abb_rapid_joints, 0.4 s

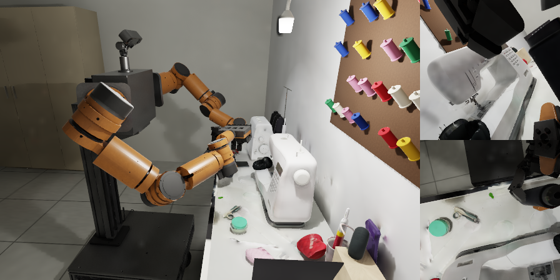R joints 139 -86 53 60 -80 21 -71, 433 -23 226, -13 10 -99, -80 -60 4, 67, tips -97 -70 153, -114 -138 155, -91 -158 153, -37 -90 42, -19 -109 35. L joints -138 -87 -67 29 -88 -84 20, 448 -27 119, 80 -55 -25, -54 -83 12, 23, tips -97 75 148, -104 122 142, -69 126 140, -37 91 43, -19 109 34. Camera 456 -1215 715, -10 93 -34, 99 10 0
T_ROB_R: MoveAbsJ [139.3,-85.6,53.0,60.2,-80.0,21.3,-71.1], vmax, fine, tool0;
T_ROB_R: g_MoveTo 67.0;
T_ROB_R: Set_thumb [-96.8,-69.9,152.6];
T_ROB_R: Set_index [-114.0,-138.2,154.7];
T_ROB_R: Set_middle [-90.7,-158.4,153.3];
T_ROB_R: Set_ring [-37.3,-90.3,42.4];
T_ROB_R: Set_little [-18.7,-109.0,35.1];
T_ROB_L: MoveAbsJ [-137.9,-86.5,-67.2,29.0,-88.1,-84.3,19.7], vmax, fine, tool0;
T_ROB_L: g_MoveTo 23.3;
T_ROB_L: Set_thumb [-97.5,74.9,148.4];
T_ROB_L: Set_index [-104.0,122.2,141.7];
T_ROB_L: Set_middle [-68.6,125.5,140.4];
T_ROB_L: Set_ring [-36.9,90.6,42.6];
T_ROB_L: Set_little [-18.8,109.2,34.1];

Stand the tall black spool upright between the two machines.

T_ROB_R: MoveAbsJ [140.1,-84.6,52.1,61.0,-80.5,21.1,-68.9], vmax, fine, tool0;
T_ROB_R: g_MoveTo 50.1;
T_ROB_R: Set_thumb [-97.0,-72.7,150.2];
T_ROB_R: Set_index [-104.1,-125.8,153.2];
T_ROB_R: Set_middle [-81.0,-145.3,151.7];
T_ROB_R: Set_ring [-37.8,-90.7,41.6];
T_ROB_R: Set_little [-18.9,-109.1,34.8];
T_ROB_L: g_MoveTo 20.3;
T_ROB_L: Set_thumb [-97.2,74.8,148.4];
T_ROB_L: Set_index [-103.9,122.2,142.0];
T_ROB_L: Set_middle [-68.5,125.6,140.9];
T_ROB_L: Set_ring [-36.9,90.7,42.7];
T_ROB_L: Set_little [-19.0,109.4,33.7];
